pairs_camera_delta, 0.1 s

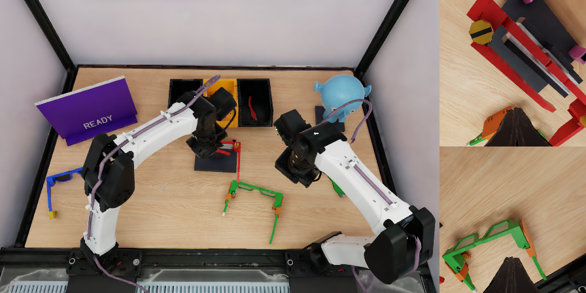R 198 80 879, 2 38 92, 76 60 -26, 0. L -27 13 954, 10 42 90, 76 -62 20, 0. Camera 964, 1 -50 -87

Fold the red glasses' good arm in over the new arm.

R: position x=-34 y=-50 z=+26 rotation rx=-1.1 ry=-5.9 rz=+2.6 | L: position x=-1 y=+0 z=+0 rotation rx=+0.4 ry=-1.7 rz=+0.4
